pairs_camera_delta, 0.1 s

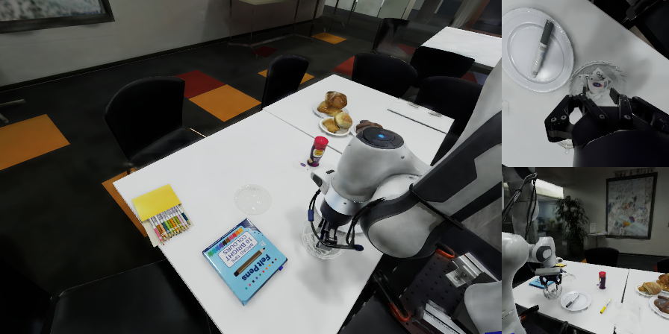R 195 190 621, -7 70 71, -30 66 -69, 61. Camera 607, 8 -70 -71

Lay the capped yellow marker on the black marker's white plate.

position x=+0 y=-2 z=-2 rotation rx=+0.0 ry=+0.1 rz=+0.0 grip=-1
